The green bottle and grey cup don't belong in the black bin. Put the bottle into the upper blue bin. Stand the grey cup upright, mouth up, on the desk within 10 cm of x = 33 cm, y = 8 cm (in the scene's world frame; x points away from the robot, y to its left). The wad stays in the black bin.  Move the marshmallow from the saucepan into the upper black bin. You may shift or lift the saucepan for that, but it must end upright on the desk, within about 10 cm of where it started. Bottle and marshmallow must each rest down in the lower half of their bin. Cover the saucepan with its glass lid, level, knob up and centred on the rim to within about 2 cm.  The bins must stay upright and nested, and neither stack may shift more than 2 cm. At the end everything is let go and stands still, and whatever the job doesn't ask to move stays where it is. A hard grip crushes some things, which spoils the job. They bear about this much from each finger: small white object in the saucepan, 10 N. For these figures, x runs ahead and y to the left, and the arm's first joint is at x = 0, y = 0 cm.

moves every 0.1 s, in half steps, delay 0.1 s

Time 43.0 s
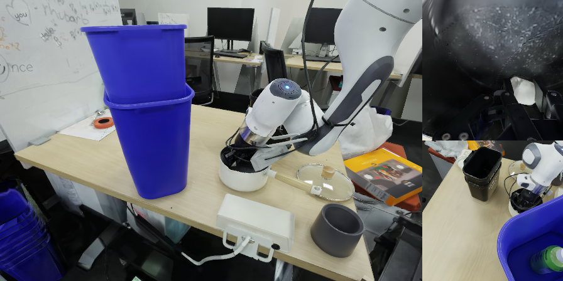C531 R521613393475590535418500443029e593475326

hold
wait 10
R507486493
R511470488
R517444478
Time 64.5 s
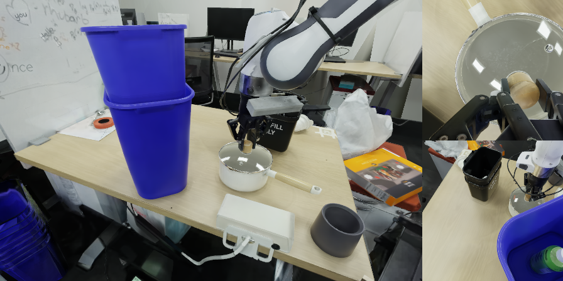C531 R530587379499600499405499470037e611457320

R501504504500502497522
R500504503500502497522
R498504501500502497515
R498504501499502498506
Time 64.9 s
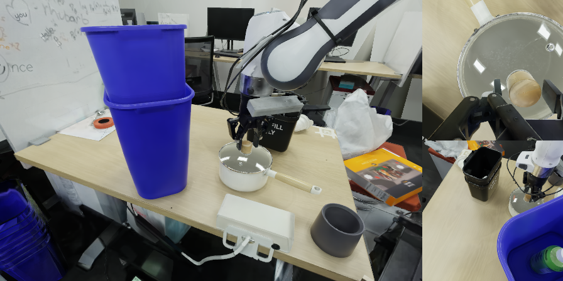C531 R530587380499600500404499471059e611457320

R497504500
R497504500
R497504500
R497504500
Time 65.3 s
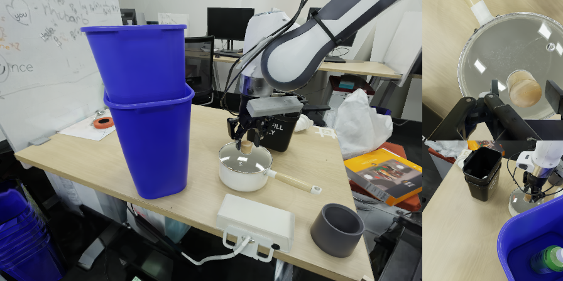C531 R530587380500600500404500471059e610457320

R497504500
hold
hold
hold
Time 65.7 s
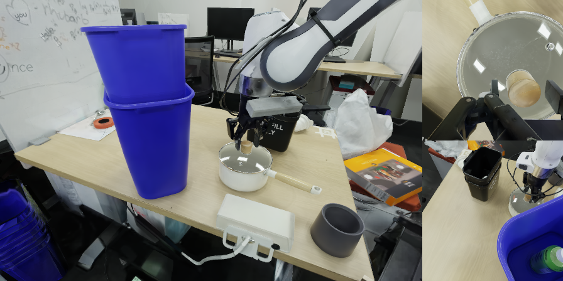C531 R530587380500600500404500471059e610457320

hold
hold
hold
hold
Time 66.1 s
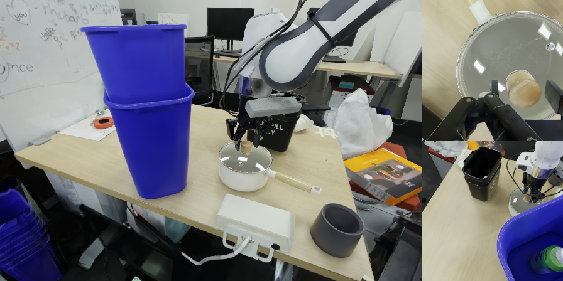C531 R530587380500600500404500471059e610457320

hold
R502480499
R502460499
R504424495
R508390487
R523366474
R538356464
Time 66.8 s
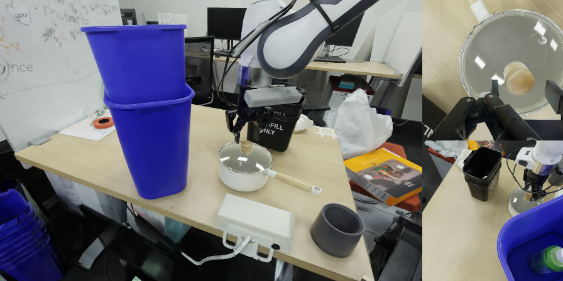C531 R529577380500600499404500473059e612454316

R554362452
R567374446
R565404447
R558430454
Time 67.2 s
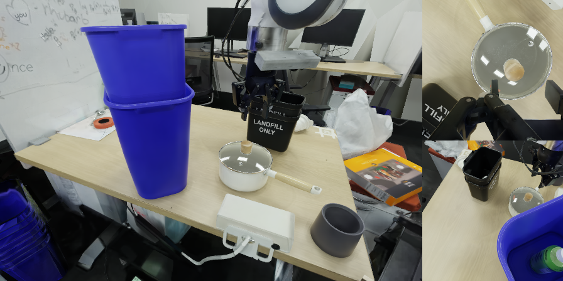C531 R533557376500600499404500473059e617447305

R546464468
R534486479
R526500484
R519504489
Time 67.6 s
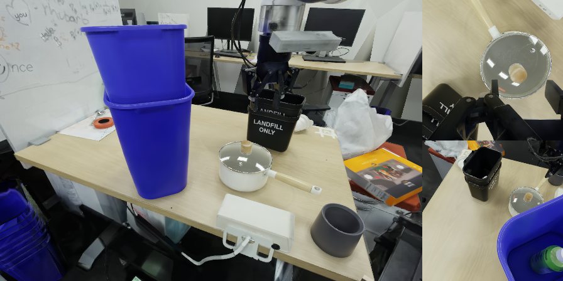C531 R537552373501600500404501473059e620444298

R518504490
R516502491
R514500495
R508496497
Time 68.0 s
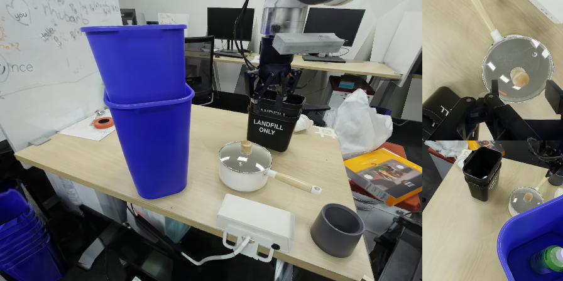C531 R538553372501600498404500472059e621443297

R502496499
hold
R497500502
R497502502
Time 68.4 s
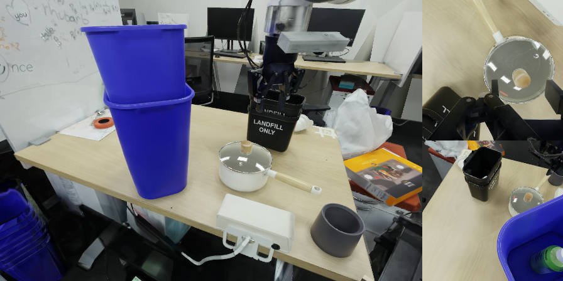C531 R539552371500600499404500471059e622443296

R498504504
R498502504
R498502504
hold
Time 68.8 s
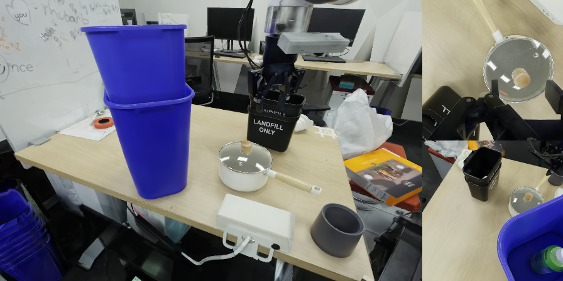C531 R539552371500600500404500471059e622443296

hold
hold
hold
hold
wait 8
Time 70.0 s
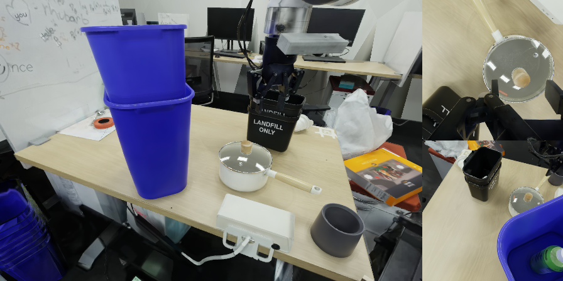C531 R539552372500600500404500471059e622443296

done
